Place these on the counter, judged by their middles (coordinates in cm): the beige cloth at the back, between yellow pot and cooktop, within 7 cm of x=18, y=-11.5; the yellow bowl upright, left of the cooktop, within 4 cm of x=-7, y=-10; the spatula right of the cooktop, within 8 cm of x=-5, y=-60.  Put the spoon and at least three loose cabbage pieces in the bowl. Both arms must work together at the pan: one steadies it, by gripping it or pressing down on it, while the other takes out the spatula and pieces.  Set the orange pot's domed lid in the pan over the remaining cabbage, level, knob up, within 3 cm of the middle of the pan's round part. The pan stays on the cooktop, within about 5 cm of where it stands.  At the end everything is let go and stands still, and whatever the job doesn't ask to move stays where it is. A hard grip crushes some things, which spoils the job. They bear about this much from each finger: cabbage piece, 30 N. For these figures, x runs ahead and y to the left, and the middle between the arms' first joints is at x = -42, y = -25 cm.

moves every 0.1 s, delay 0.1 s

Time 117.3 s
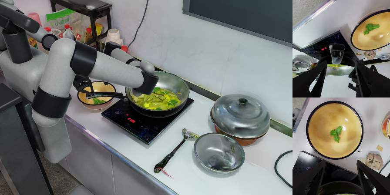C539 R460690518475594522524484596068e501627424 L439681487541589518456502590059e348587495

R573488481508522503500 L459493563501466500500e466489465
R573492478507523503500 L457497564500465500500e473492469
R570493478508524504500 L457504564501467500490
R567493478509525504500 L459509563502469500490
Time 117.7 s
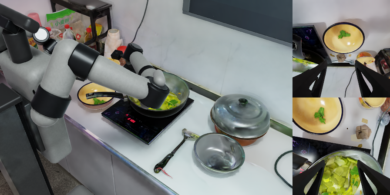C539 R489683512481589542554474580069e507625405 L422681510528590533420503560055e337585485

R564497475510527504500 L457517560500470501484
R561499473511528504500 L456521557499470501490
R560500472510528505500 L457521558500470501485
R560500472510528505500 L456522556499470501490
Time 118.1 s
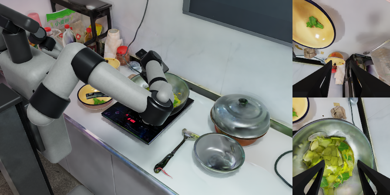C539 R519680503499578563584467543069e508625389 L401690536509591541401502516030e337587487

R560498474511528505500 L457522556499471501484
R558499475511528505500 L460523554499472501490
R559498475511528505500 L460524553499472501487
R561498474512528504500 L459525552499473501492
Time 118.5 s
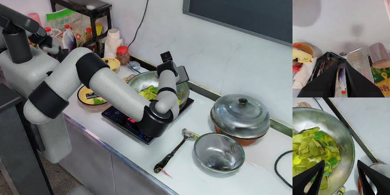C539 R540678495518568571595469506069e508626382 L386698556493591540402502480012e340592493

R560497475512528504500 L462528549499476501495
R559498475512528505500 L465532546499478501500
R559497476512528505500 L469536540499482501500
R559497477512528504500 L472538537499485500500
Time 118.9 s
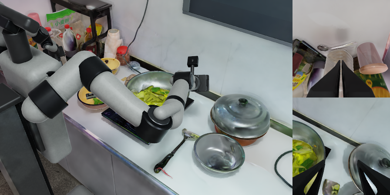C539 R566676485544558569590476462069e507630380 L370709576479591535414500450003e347601503

R554501482513528505500e498530512 L478537529499490500500
R552506484514528505500e497536519 L484535522499494500500
R547516486513526506500 L493526511
R545519488512525506500 L498516507
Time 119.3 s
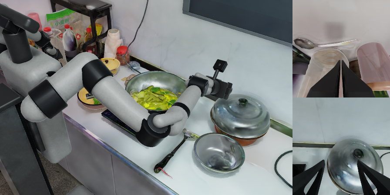C539 R589677477567549556568490427069e506639387 L362722585475592531420499440003e353612509

R538516496509518504500 L500506504
R530516503507511503500 L501500505
R519514506504504501500 L501498503
R511507508 L501498503
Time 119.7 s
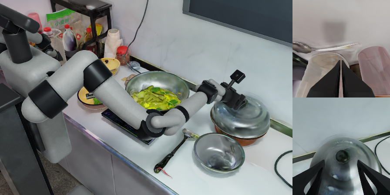C539 R604685474575548545551500414069e505647398 L362724585475592531420499440003e355615510

R504499508e498504511 L501498503
R501497505e498504506 L501498503
R498501503 L501498503
R498503502 L500499502
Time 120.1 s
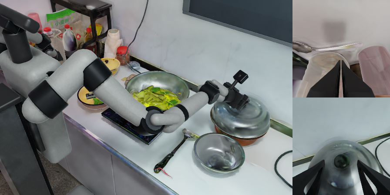C539 R606683476576546546552500414069e504648402 L362723586476592531419499441003e355615510

R498502502
R498502502
R498502501
R499501501
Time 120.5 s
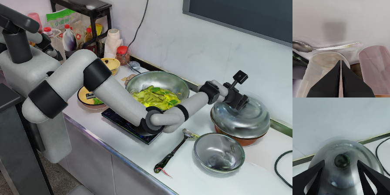C539 R605684476576546546552500415069e504648402 L362723586476592532419499441003e355615510

hold
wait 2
L499508501
L497517502
L498522498
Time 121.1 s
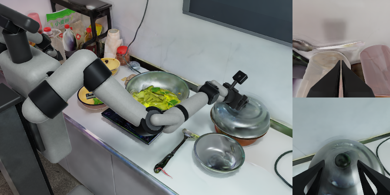C539 R605684476575546546552500415069e504648402 L362725588476591533420500440003e356618510

L499523495
L502518497
L501513498
L504507493
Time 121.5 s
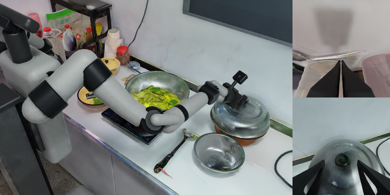C539 R605684476575546546552500415069e504648402 L362732587476591532420500441003e358622511

L507503489
L512501483
L514501478
L514501476
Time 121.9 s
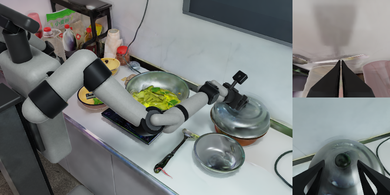C539 R605684476575546546552500415069e504648402 L368733582477591534419501442003e357621510

L513501475
L509500480
L505496489
L499490496
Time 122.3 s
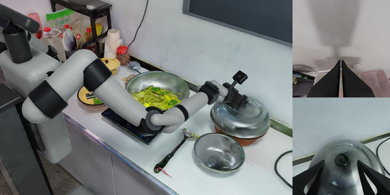C539 R605684476575546546552500415069e504648402 L373734575477592533419501442003e356619510

L496486498
L495482501500505501506
L497479502500511501506
L498484503501520501511
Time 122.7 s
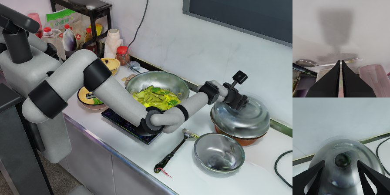C539 R605684476575546546552500415069e504648402 L372728574479592534414499448007e354615509

L501489505501525500509
L499494503500527501513
L497494505501527501509
L497493506501527501513
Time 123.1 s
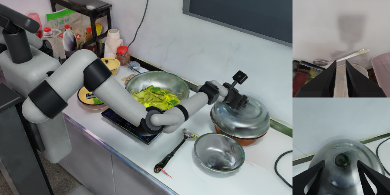C539 R605684476575546546552500415069e504648402 L375725577497591541400500491025e353612508

L498493505501528501510
L499494504501527501513
L501495503500525500508
L503497502499519500507
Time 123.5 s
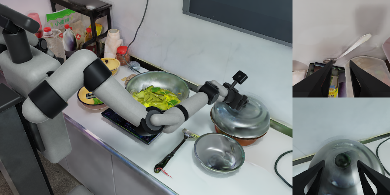C539 R605684476575546546552500415069e504648402 L374723579511591541403500525039e353612508

L502498501500512501500
L502499500500506500500e497502500
Le496501499
L498501497
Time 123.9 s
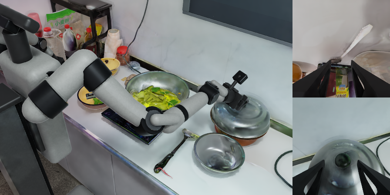C539 R605684476575546546552500415069e504648402 L376722580516590540407500536042e354612508

L494503495
L495502496
L498500499
hold
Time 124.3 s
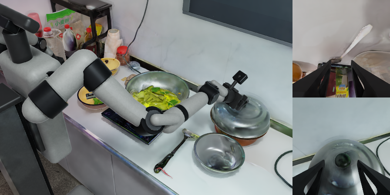C539 R605684476575546546552500415069e504648402 L375723579515591540407500536042e353613508

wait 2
R501502500 L500502503500500501500
R502504500 L501504506501501502500
R504508500 L502507515502502504500
R506509499 L506510521502503505500
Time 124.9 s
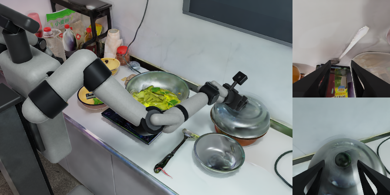C539 R606687476575547546553500415069e504648404 L373724583511591540407495537042e356616509

R507508501 L508514517502503503495
R507506503e497503515 L507517511501502502495
R507503505e497502516 L503518504
R505504506 L503515502
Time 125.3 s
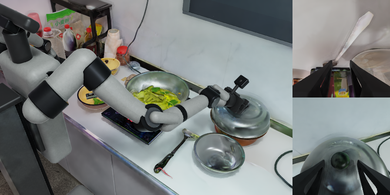C539 R608689477575547547553500415069e503648408 L374730587509591541408492539037e361621511

R506505504 L504510501
R507502505 L503507502
R506498504 L503504503
R504497503 L503502503
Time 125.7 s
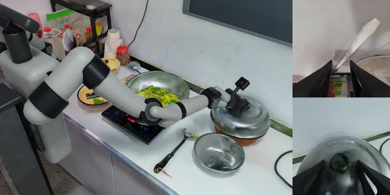C539 R610693478575548546553500415069e503647413 L374733586509591540408492539037e363625512

R503496501501501499460 L503501503501500499463
R502497500500501499460 L503499503501500499463
R502497500500501499460 L503499503501501500479
R502497499500501499460 L502499503501501500493
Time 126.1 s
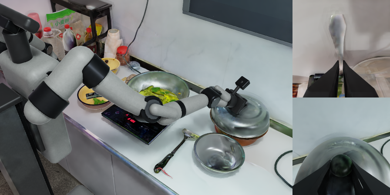C539 R610693479575547547553500415041e503646414 L374733586510591540408492539008e363625512

R502497499500500499460 L502499503501500500493
R502497499500500499460 L502499502501500499493
R502498498 L502499502
R502498499
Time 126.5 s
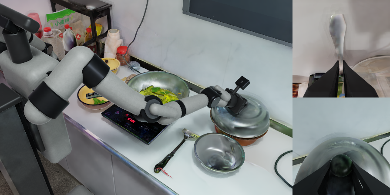C539 R610693479575547546553500415041e503646414 L375733587510591541408492539008e363625512

R501498500
R501498500
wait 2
R500492500 L500494500
R498487499 L500488500
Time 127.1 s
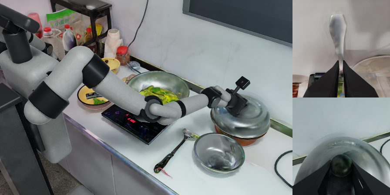C539 R610692479575547547553500415041e503646413 L375733587510591541408493539008e362623511

R496472498 L504474495499500501493
R493463496 L505463492499499502493
R487454500500497500490 L515455482497499503493
R482450504500495500490 L521454472495499504493
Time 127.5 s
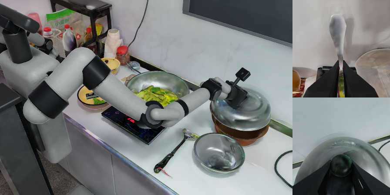C539 R605675480573547550556501417041e504647404 L382720579509593536408493540008e357612509

R470456508499490500490e499506477 L529454464494500503493
R460464512499485500490e496511477 L530455463494500503493
R445485517499479501490 L529458461493500504493
R437499518499476502490 L529461459493500505493
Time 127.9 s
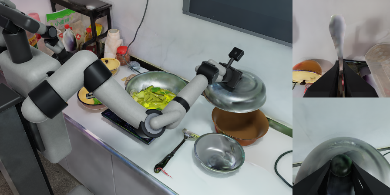C539 R590659486563545563571500429041e504648396 L394706565505596527409494540008e354600505

R435506516498476502490 L532473455493500505493
R436506516498476501490 L535483452492500504493
R434505518499476501490e493507480 L535493448491500505493
R434506518499476501490e493506484 L539498445491501505493e508503505
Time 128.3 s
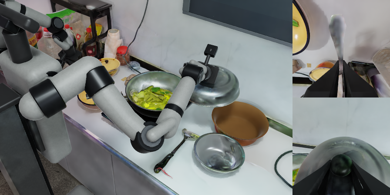C539 R563660493537547580591500458041e503650385 L408699546500599515408494539008e354594504

R434507518499476501490 L541499445491502504493e512506507
R435507517499476500490 L541500446491501504493
R435507518500478500490 L536507450493501504493
R435509518500480500490 L535512452493502503493
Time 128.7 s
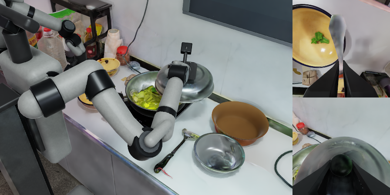C539 R537662500509547588599500490041e501651381 L426699526495600504409494541008e360597507

R438514518500486500490 L524525463495501503493
R443516517500491500490 L517536472497501503493
R459512512500495501490 L508532481
R473508508 L501525489
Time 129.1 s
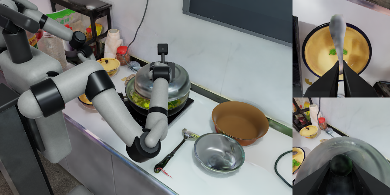C539 R513668506493548588600501507041e500653381 L435709514493600498409495542008e368603510

R491503504 L498512496
R495501502e502496500 L497505500
Re503494498 L497502499
L497502499
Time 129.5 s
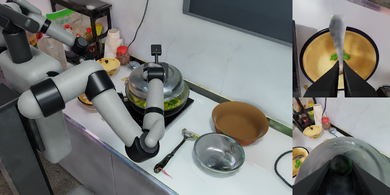C539 R511669507494548588600500506041e500654382 L435712513493600499409494542008e370606511

L496501500
L496501500
L497501499
hold
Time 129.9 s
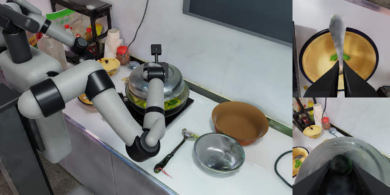C539 R511669507494548588600500506041e500653382 L435712513492600499410493542008e370606511

hold
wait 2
R500505500 L500501500
R500509500 L500503500
R499519498 L500505500
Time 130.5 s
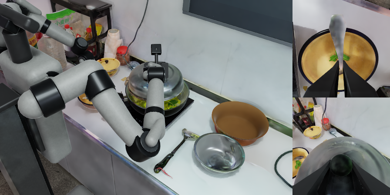C539 R510669508494547588600501506041e500653382 L434712513492600499410493542008e370606511

R499527497 L500508499
R497530494e496501492 L500510499
R495528492e497499490 L501511499
R498521492 L502510499
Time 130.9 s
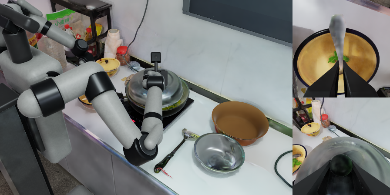C539 R510681506494547588600501506041e498655380 L434716514491600500410492542008e371607512

R499517494 L501509498
R497512496 L501507499
R498509497 L501506499
R498507497 L502504499
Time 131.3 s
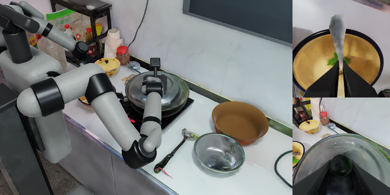C539 R510683505496546589600500505041e497655378 L434718514491600499410492542008e371609512

R497506498e502495498 L502502498
R498506498e502495499 L502501499
R498506497 L502501499
R498504498 L502501499
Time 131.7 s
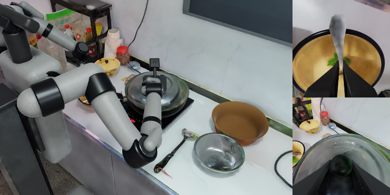C539 R510684505495546589600500506041e498654378 L434718513491600499410492542008e372609512

R498504498
R499504498
R500503498
R500502499
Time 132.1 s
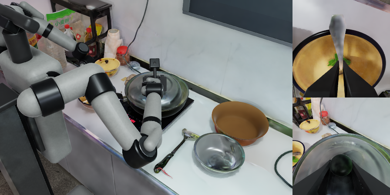C539 R510684505495546588600500506041e498654378 L434719513491600499410493542008e372610512

hold
hold
hold
R499500500500499500525 L500500500500500499518
R499500500500499500525 L500500500500500499518
